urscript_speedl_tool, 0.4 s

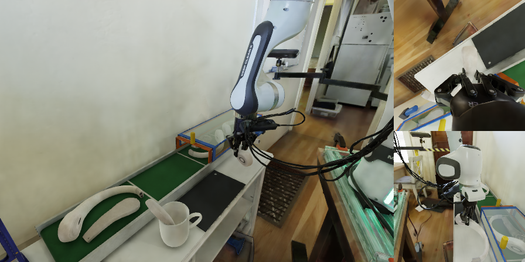R 184 426 704, -3 100 2, -95 -2 -32, 30. Camera 514, 0 42 91, 100 0 0

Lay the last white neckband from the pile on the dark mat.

speedl(in_tool([0.000, 0.000, -0.001, -0.01, 0.00, 0.00]), a=5)
rq_move(255)
